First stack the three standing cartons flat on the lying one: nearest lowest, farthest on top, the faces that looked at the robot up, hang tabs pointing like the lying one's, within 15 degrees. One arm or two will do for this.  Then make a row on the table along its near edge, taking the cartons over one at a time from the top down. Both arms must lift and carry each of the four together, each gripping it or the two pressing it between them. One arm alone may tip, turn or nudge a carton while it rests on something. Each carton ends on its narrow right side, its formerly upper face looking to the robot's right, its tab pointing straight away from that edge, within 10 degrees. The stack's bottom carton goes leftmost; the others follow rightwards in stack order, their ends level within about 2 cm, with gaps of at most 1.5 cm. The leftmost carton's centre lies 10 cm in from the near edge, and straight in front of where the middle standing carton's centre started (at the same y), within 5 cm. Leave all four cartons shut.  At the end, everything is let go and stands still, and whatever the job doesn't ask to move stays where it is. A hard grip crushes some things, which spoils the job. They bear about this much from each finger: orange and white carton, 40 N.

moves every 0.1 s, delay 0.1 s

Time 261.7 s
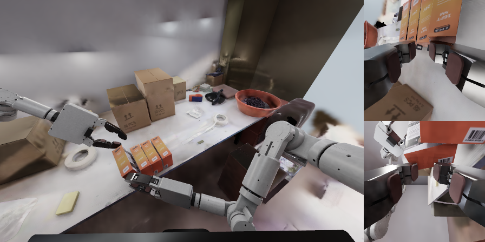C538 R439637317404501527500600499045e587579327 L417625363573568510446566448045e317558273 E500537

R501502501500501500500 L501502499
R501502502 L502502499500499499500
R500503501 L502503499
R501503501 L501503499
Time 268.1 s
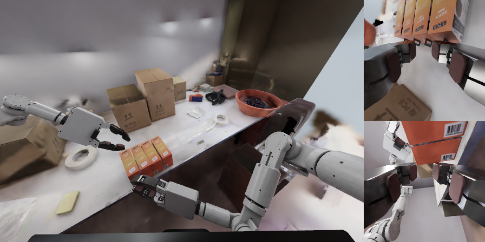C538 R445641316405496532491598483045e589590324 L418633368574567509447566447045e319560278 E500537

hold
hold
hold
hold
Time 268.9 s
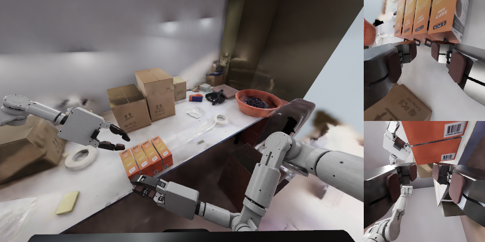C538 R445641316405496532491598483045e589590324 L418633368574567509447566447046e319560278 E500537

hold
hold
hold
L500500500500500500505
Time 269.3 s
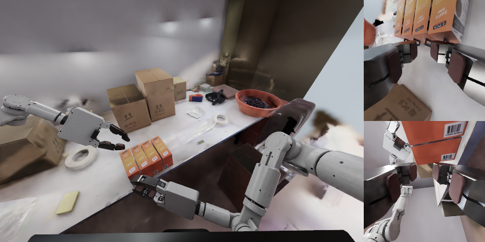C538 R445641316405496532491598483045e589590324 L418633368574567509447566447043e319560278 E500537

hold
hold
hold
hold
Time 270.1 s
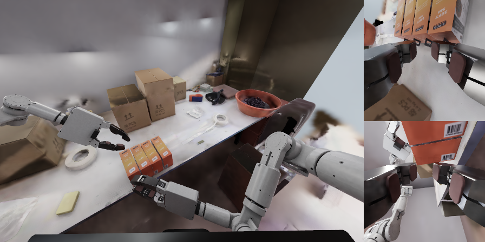C538 R445641316405496532491598483045e589590324 L418633368574567509447566447043e319560278 E500537

hold
L500500500500500500505
hold
hold
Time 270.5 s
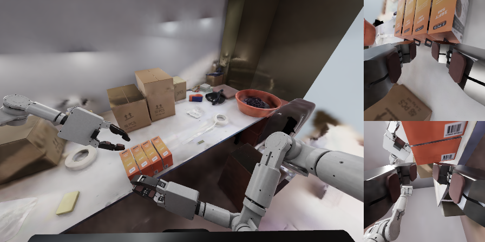C538 R445641316405496532491598483045e589589325 L418633368574567509447566447045e319559278 E500537

R501494498 L499495502
R502489496 L498489504500500500505
R503487496 L497487505
R503487496 L497488505
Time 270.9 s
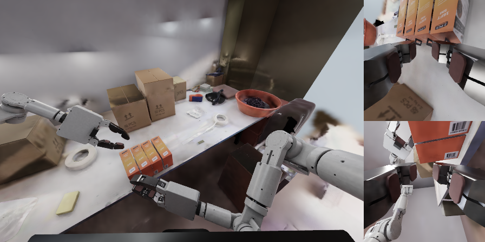C538 R445638314405497532491598483045e589588325 L417630369574567509447566447046e320558279 E500537

R503487496 L497488505
R503487496e496486503 L497487505
R502492498e494489502 L498492503
R501492497500500500540 L499492503500500500540
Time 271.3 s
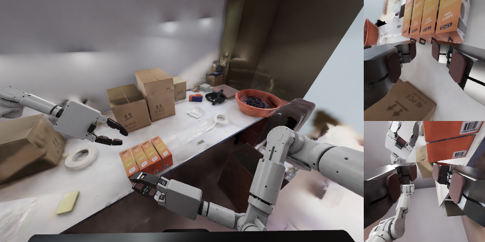C538 R447632314405496532491598484045e589583326 L416625371574567509447566447047e321556280 E500537

R502489496500500500540 L498489504500500500540
R503487495500500500530 L497487505500500500530
R503487495500500500517 L497487505500500500516
R501486494501499500505 L497487505501500500505
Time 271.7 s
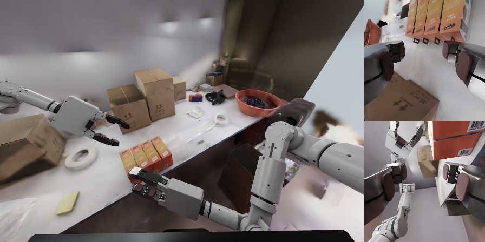C538 R449628313406497534490598483098e582576325 L415620373574567509447566447100e322554282 E500537

R499485489502498499500e411444462 L497487505
R500485489e448464474 L497487505
R498487489 L498489503e502492503
R500495498 L499496501
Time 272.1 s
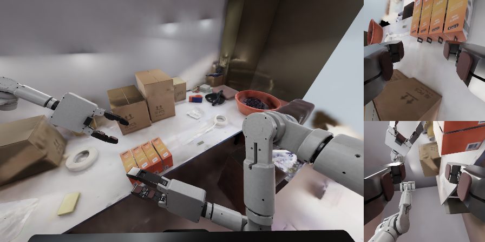C538 R449625312405497532491598483101e556560318 L414617376574567510447567447101e323554284 E500537

R500498500
hold
hold
hold
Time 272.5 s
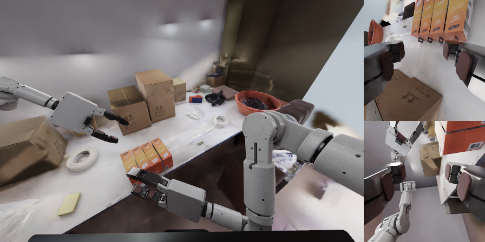C538 R449625312405497532491598484101e556560318 L414617376574566510447567447101e323554284 E500537

hold
hold
hold
hold
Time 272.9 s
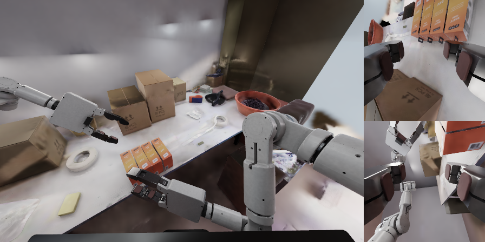C538 R449625312405497532491598484101e556560318 L414617376574567510447567447102e323554284 E500537

hold
hold
hold
hold
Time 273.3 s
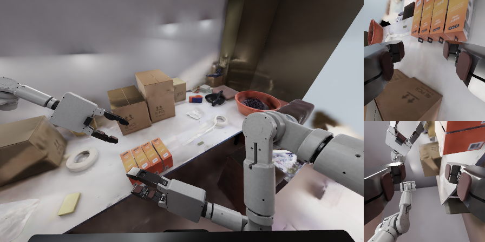C538 R449625312405497532491598484101e556560318 L413617376574567510447567447101e323554284 E500537

hold
hold
hold
hold
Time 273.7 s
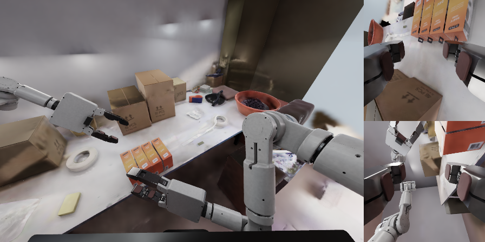C538 R449625312405497532491598484101e556560318 L413617376574567510447567447101e323554284 E500537

hold
hold
hold
hold
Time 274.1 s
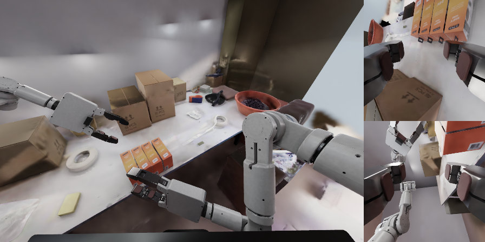C538 R449625312405497532491598484101e556560318 L413617376574567510447567447102e323554284 E500537

hold
hold
hold
hold
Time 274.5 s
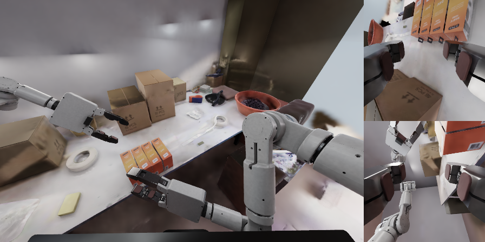C538 R449625312405497532491598484101e556560318 L413617376574567510447567447101e323554284 E500537

hold
hold
hold
hold
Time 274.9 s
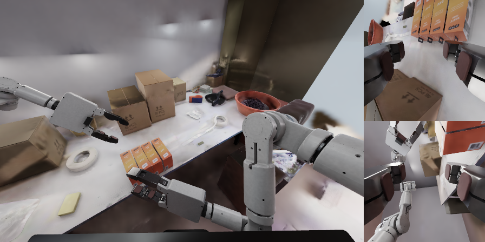C538 R449625312405497532491598484101e556560318 L413617376574567510447567447101e323554284 E500537

hold
hold
hold
hold
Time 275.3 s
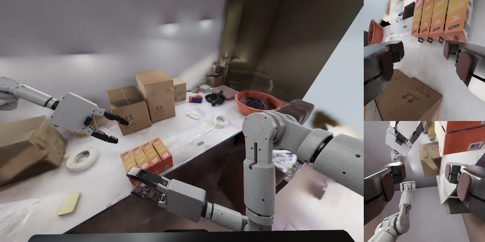C538 R449625312405497532491598484101e556560318 L413617376574567510447567447101e323554284 E500537

hold
hold
hold
hold
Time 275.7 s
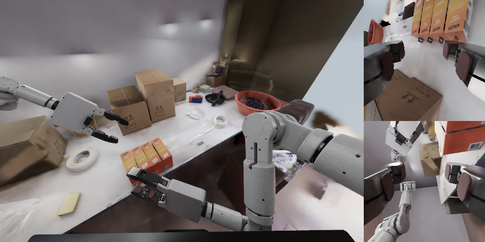C538 R449625312405497532491598484101e556560318 L413617376574567510447567447101e323554284 E500537

hold
hold
hold
hold
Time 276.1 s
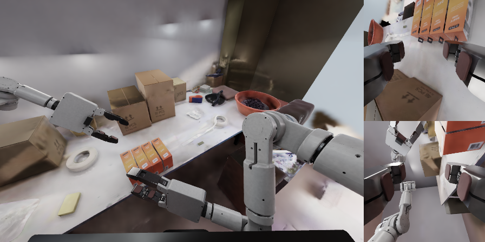C538 R449625312405497532491598484101e556560318 L413617376574567510447567447102e323554284 E500537

hold
hold
hold
hold
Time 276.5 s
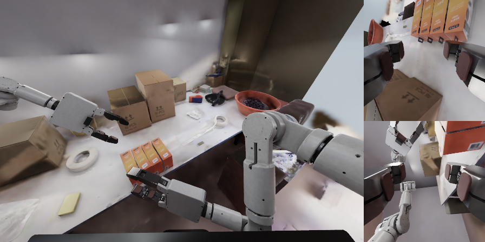C538 R449625312405497532491598484101e556560318 L413617376574567510447567447101e323554284 E500537

hold
hold
hold
hold
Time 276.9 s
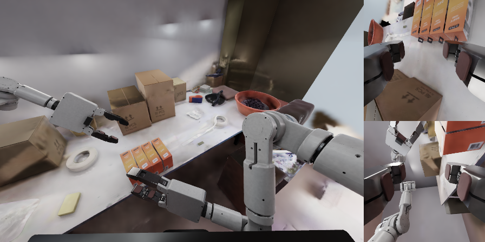C538 R449625312405497532491598484101e556560318 L413617376574567510447567447101e323554284 E500537

hold
hold
hold
hold
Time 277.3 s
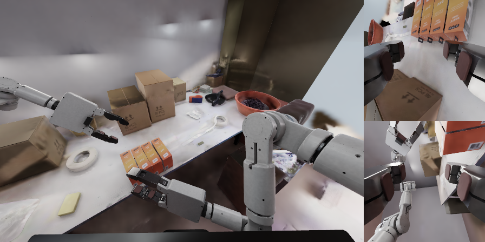C538 R449625312405497532491598484101e556560318 L413617376574567510447567447102e323554284 E500537

hold
hold
hold
hold
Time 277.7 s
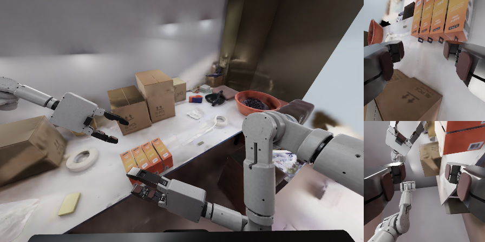C538 R449625312405497532491598484101e556560318 L413617376574567510447567447101e323554284 E500537

hold
hold
hold
hold
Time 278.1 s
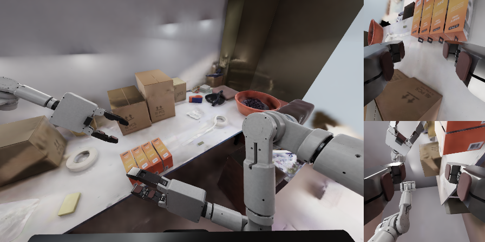C538 R449625312405497532491598484101e556560318 L413617376574567510447567447101e323554284 E500537

hold
hold
hold
hold
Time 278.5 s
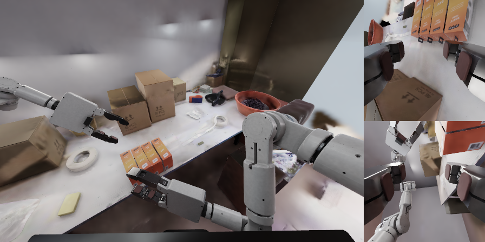C538 R449625312405497532491598484101e556560318 L413617376574567510447567447102e323554284 E500537

hold
hold
hold
hold
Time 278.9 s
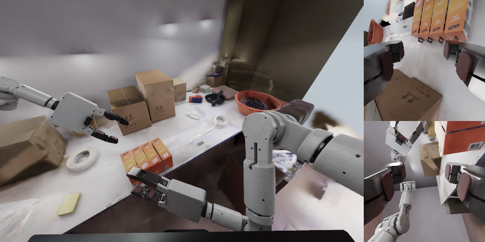C538 R449625312405497532491598484101e556560318 L413617376574567510447567447101e323554284 E500537

hold
hold
hold
hold
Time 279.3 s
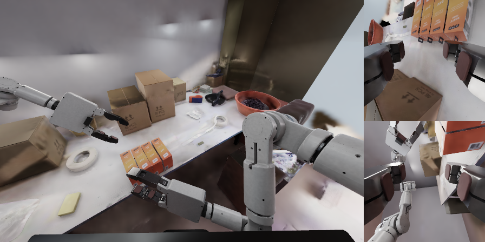C538 R449625312405497532491598484101e556560318 L413617376574567510447567447101e323554284 E500537

hold
hold
hold
hold
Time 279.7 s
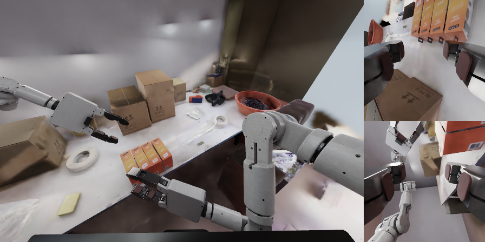C538 R449625312405497532491598484101e556560318 L413617376574567510447567447102e323554284 E500537

hold
hold
hold
hold
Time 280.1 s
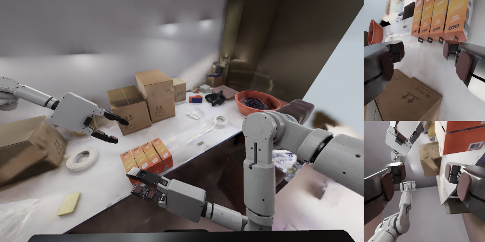C538 R449625312405497532491598484101e556560318 L413617376574567510447567447101e323554284 E500537

done
